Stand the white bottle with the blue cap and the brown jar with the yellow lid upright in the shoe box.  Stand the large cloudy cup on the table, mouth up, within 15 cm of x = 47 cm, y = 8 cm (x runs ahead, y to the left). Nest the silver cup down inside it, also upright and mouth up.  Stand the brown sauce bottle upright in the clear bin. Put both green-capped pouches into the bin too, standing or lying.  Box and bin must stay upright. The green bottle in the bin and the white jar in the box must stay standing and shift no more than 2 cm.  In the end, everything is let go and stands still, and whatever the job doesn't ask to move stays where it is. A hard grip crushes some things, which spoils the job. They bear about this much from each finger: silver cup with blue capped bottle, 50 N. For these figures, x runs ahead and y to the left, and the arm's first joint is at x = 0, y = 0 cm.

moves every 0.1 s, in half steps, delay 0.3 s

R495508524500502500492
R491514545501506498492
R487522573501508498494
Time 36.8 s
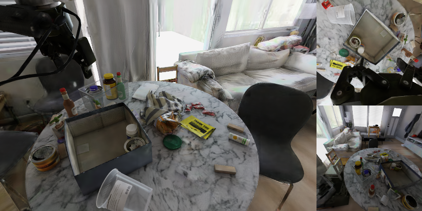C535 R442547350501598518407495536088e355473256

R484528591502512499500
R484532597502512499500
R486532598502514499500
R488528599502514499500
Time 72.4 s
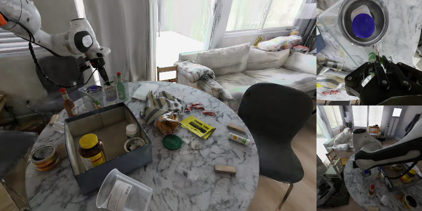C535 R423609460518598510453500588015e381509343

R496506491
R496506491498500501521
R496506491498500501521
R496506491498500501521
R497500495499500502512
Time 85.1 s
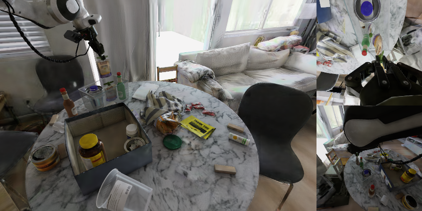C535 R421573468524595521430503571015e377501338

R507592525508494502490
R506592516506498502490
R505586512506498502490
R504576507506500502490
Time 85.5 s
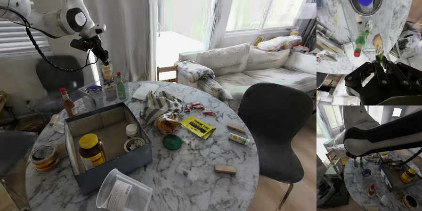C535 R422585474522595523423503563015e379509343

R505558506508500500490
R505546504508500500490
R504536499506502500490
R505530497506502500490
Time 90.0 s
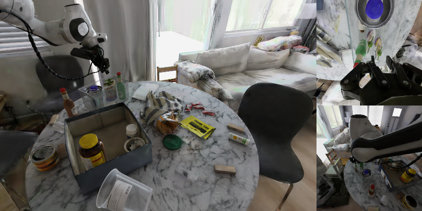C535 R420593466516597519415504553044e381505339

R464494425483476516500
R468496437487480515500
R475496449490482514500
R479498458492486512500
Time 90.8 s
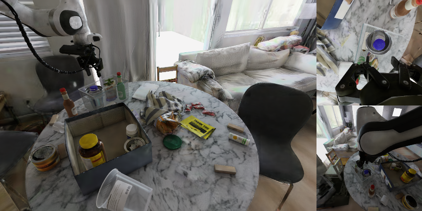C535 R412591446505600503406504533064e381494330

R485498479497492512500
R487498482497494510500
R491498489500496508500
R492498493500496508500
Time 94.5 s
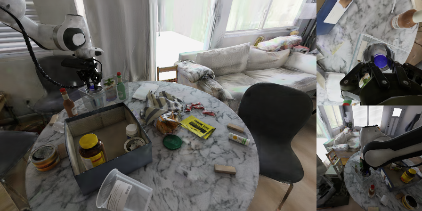C535 R408606440499600500403499526041e383496331

R502508501
R502508501
R501480496
R500454494
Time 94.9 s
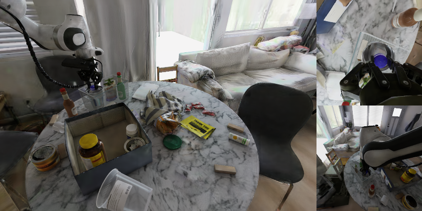C535 R409606441499600500403499526041e383496332

R498408491
R496364491
R494326486
R490356483
R487352482
R485378481
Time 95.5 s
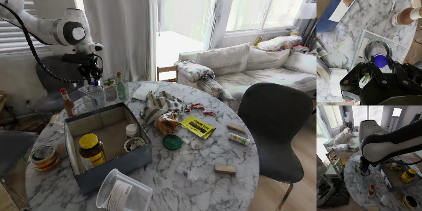C535 R410598442500600500404500526041e382495331

R484390483
R484420483
R482446482
R482466482
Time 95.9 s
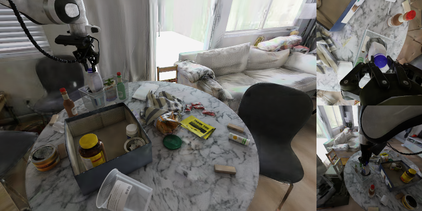C535 R411579442502600500404501527041e381491327

R480476484
R480476484
R482476484
R483476487
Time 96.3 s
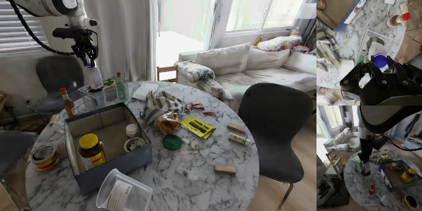C535 R411574442502600500404502527041e380490326

R486478490
R492486493
R495496496
R499504498
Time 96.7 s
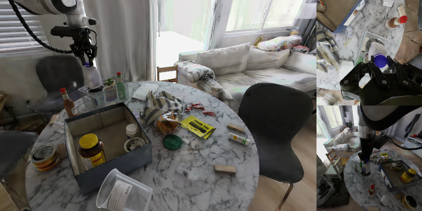C535 R409572441501600499404501527041e380490326

R501508498
R502508499
R502506499
R502504501
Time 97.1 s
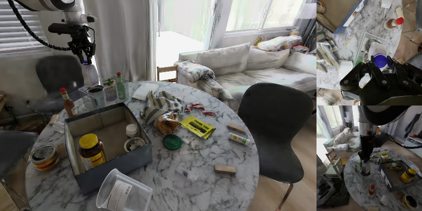C535 R408570440500600499404500527041e379489325

R502504501
hold
hold
hold
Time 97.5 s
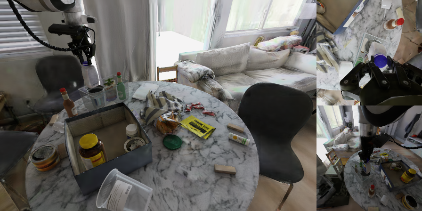C535 R408571440500600499404500527041e379489325

R501500504
R501500504
R501500504
R501500504
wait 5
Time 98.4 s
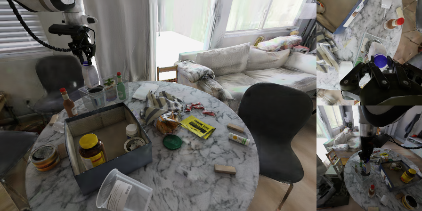C535 R408571440500600499404500527041e380488324

R511500482
R521500462
R535498437500498500490
R543494417
R542490406
R542488400
R540490397501498498490
R538492399
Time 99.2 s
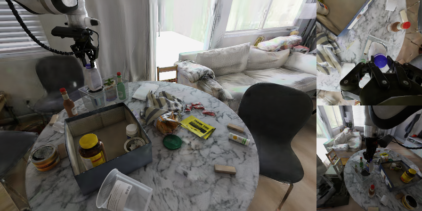C535 R414572434499600499404500526041e380486320

R538494399
R538494399
R539494403502498501490
R539494403
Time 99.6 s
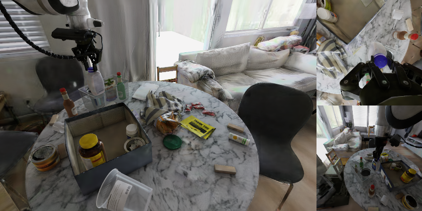C535 R421572421500600499403500526041e379481312

R541496404
R540496405
R540496405502498499490
R540494407
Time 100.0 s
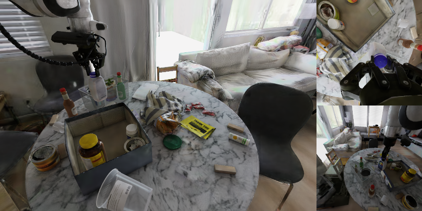C535 R428573408499600499403500525041e377477304

R537494409
R537492409
R539492409502498499490
R538492411
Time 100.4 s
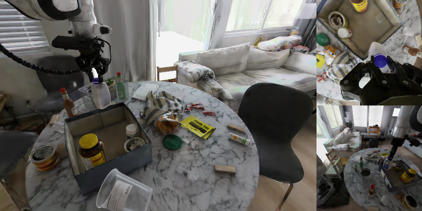C535 R436574395500600498403500524041e376474297

R540494412
R540494412
R540494414502496499490
R539500416
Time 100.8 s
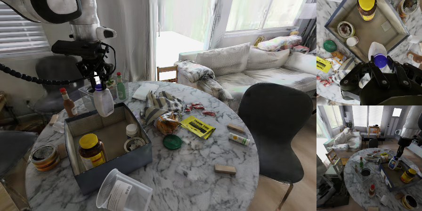C535 R443574382500600498403500524041e374472291

R541506418
R532528434
R523548448
R511570470
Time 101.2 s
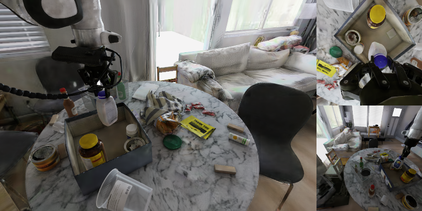C535 R449575369499600499403500523041e372471286

R504582485
R504588495
R506586500
R508576502
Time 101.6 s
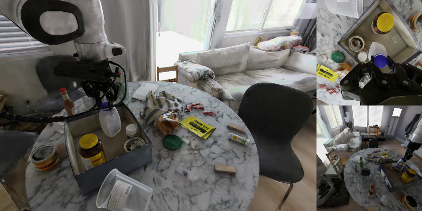C535 R452583362500600500403500523041e373471285

R509556505
R509544505
R507534506
R507528504
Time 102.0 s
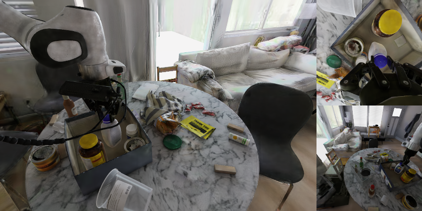C535 R452596360500600499403500522041e376472289

R505524504
R505520504
R505518504
R505516504
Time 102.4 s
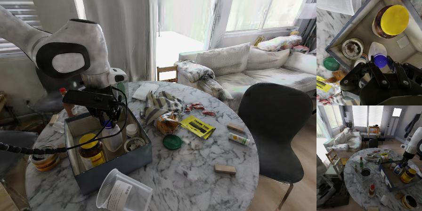C535 R452602360500600499403500522041e379473292

R505516504
R503516503
R505510504
R505504504
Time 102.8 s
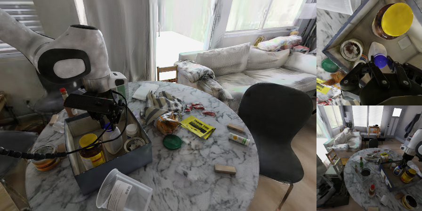C535 R452606360500600499403500522041e380474293

R505502504
R505502504
R505502504
R505502504
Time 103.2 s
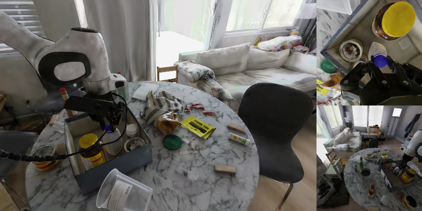C535 R451607360500600499403500522041e380474294

R505502504
R505502506
R505502506
R503502505
R503502505
R503502505
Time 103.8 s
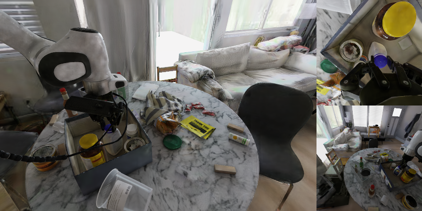C535 R452607360500600500402500522041e380474294

R503502503
R503502503
R503502503
hold
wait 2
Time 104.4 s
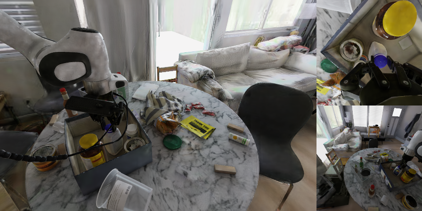C535 R452607360500600500402500522041e380474294

hold
hold
R498502499499500502521
R498500499499500502521
R499500498499500502521
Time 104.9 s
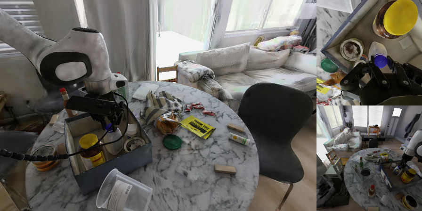C535 R452607361500600500402501522041e381474294

R499498498500500500514
R497468495
R495440494
R493406488
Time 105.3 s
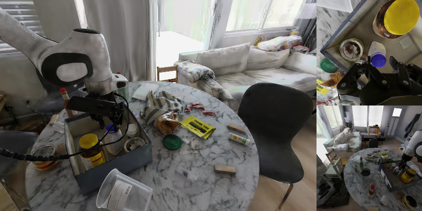C535 R452608361500600500402500522059e381474295

R488380478
R485390458495484496500
R486412440492470491500
R487444415489458488500
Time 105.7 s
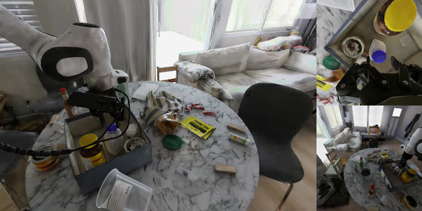C535 R454602362501600501403500522062e379474293

R486466398487454486500
R484482385486452485474
R483486380488452484474
R484486383490452483478
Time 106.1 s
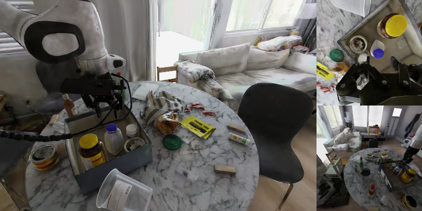C535 R454590358505600500400505508062e373471285

R485486387491450481488
R486488390494448479500
R486488392494448479500
R484492391494448479500
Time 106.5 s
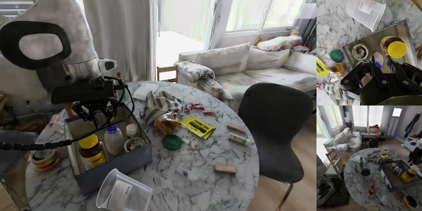C535 R455590344511599495402510483037e368470277

R484494391494448479500
R482500397494448479500
R479504402494446479500
R476514412494446479500
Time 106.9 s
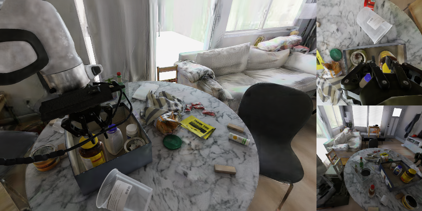C535 R456589330521598495411517458036e361470267

R474520419493446481500
R473528430493446481500
R472534438493448481500
R471544444494448479500
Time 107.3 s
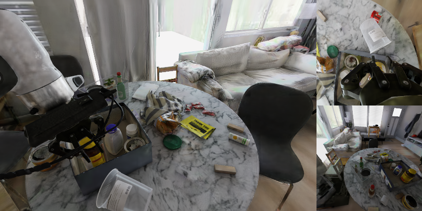C535 R456591317530595498427521435036e354472259

R470554447493448481500
R467562455496456484500
R469564464496466491500
R472560473497476495500
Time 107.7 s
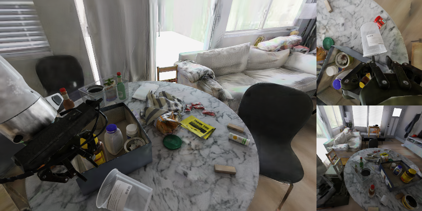C535 R454597308538592503449523417036e350473257

R475556484499488498500
R479550494
R486544498
R494536500
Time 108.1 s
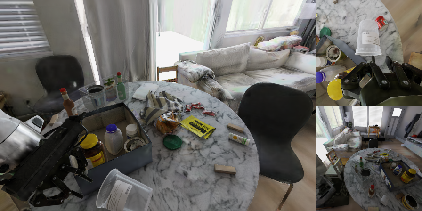C535 R451605302544590508467524409036e353471264

R501528502
R503522503
R502520501
R501520498
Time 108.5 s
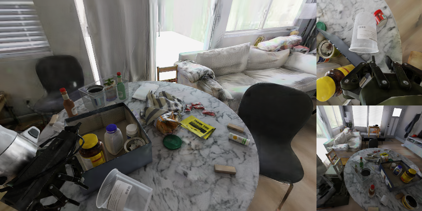C535 R448611301543590508469523408036e363470270

R501514496
R503508497
R503502497
R504498495
